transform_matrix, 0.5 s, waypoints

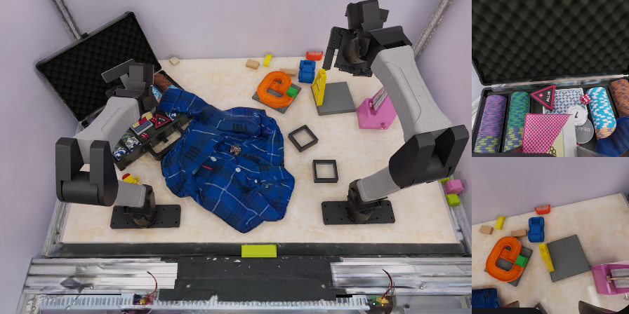R 320 -252 249, 66 -4 -75, -19 -98 -11, 74. L 304 348 120, 59 51 -62, 62 -78 -6, 63. Camera -325 20 950, 48 2 -88, -1 -100 -3
right matrix: 0.728 -0.191 0.658 0.320 -0.216 -0.975 -0.044 -0.252 0.650 -0.110 -0.751 0.249; gripper: 0.074
left matrix: 0.519 0.618 0.591 0.304 0.352 -0.784 0.511 0.348 0.779 -0.058 -0.624 0.120; gripper: 0.063

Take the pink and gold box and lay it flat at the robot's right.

right matrix: 0.749 -0.554 0.362 0.281 -0.553 -0.825 -0.119 -0.207 0.365 -0.111 -0.924 0.221
left matrix: 0.543 0.318 0.777 0.298 0.182 -0.948 0.261 0.282 0.820 0.000 -0.572 0.165; gripper: 0.048
